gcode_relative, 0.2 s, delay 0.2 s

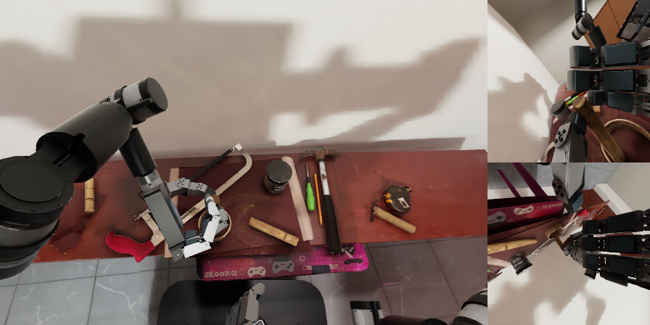R 223 21 103, 85 29 -45, -30 -44 -85, 28, tips -111 -68 128, -100 -101 128, -76 -118 128, -53 -137 120. L 451 79 126, 49 -87 -3, -87 -49 0, 0, tips -114 74 124, -103 104 117, -52 84 98, -32 104 94. Base. Camera 221 56 734, 49 -5 -87, -1 -100 6

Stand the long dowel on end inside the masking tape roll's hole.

T1 G91 G1 X0.0 Y0.0 Z0.0 A0.0 B0.0 C0.0 S27.2
T2 G91 G1 X0.0 Y0.0 Z0.0 A0.0 B0.0 C0.0 S40.0
T2 M100 (thumb) 1.0 -2.7 2.5
T2 M100 (index) -5.8 8.3 8.4
T2 M100 (middle) -20.1 30.5 27.3
T2 M100 (ring) -18.5 30.4 25.8
